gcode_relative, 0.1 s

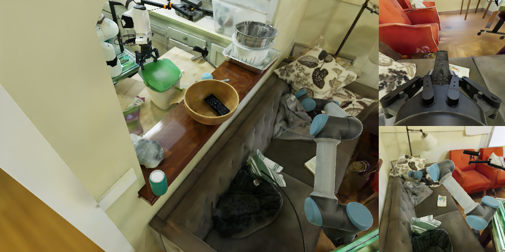R 596 -441 403, -64 -41 -65, -49 87 -7, 40. Camera -43 844 1726, 58 -24 -78, -38 -92 0

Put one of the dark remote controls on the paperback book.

G91 G1 X-15.6 Y-0.7 Z-23.3 A0.0 B1.3 C-1.9 S0.4
